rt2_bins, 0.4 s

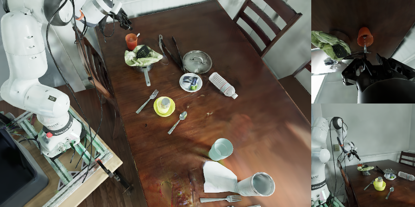R 652 236 167, 47 -29 -83, 58 82 4, 44. Camera 47 -571 1066, 33 32 -89, 71 -70 2

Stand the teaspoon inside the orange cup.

0 128 129 131 128 130 127 126
